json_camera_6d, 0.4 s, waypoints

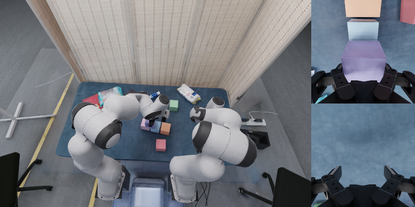R 359 156 1211, -2 53 85, -22 83 -52, 85. L -37 129 1215, -27 47 84, -22 82 -52, 66. Camera 1231, 2 -53 -85
{"right": {"position": [0.359, 0.156, 1.211], "rotation": [0.975, 0.199, -0.103, -0.223, 0.827, -0.516], "gripper": 0.085}, "left": {"position": [-0.037, 0.129, 1.215], "rotation": [0.939, 0.322, 0.119, -0.216, 0.824, -0.524], "gripper": 0.066}}

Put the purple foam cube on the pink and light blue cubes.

{"right": {"position": [0.359, 0.156, 1.211], "rotation": [0.975, 0.198, -0.103, -0.223, 0.827, -0.516], "gripper": 0.085}, "left": {"position": [-0.037, 0.131, 1.222], "rotation": [0.938, 0.324, 0.124, -0.217, 0.826, -0.520], "gripper": 0.085}}
